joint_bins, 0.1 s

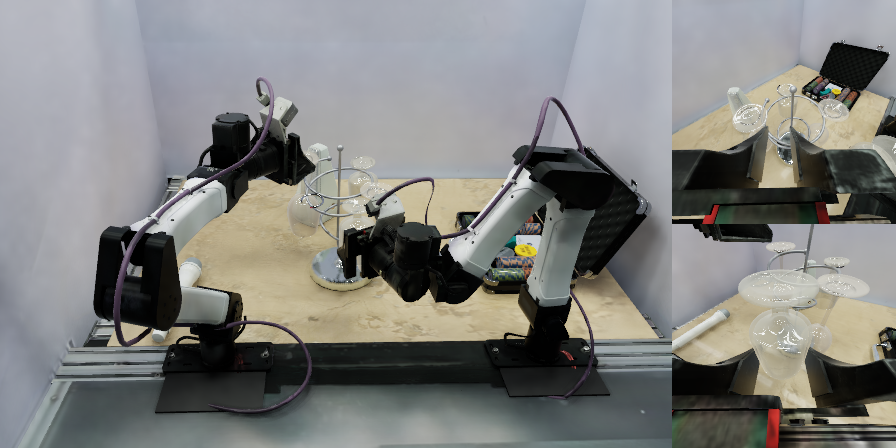R joints 97 90 33 59 71 -4, 123 43 179, 90 43 -1, 43 -90 3, 67. L joints -17 41 38 -1 27 3, 259 146 292, 71 -70 -6, -70 -71 -3, 35. Camera -726 118 761, 85 -3 -53, -3 -100 1

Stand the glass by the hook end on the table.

126 137 137 129 126 127 160 150 129 119 145 153 124 100
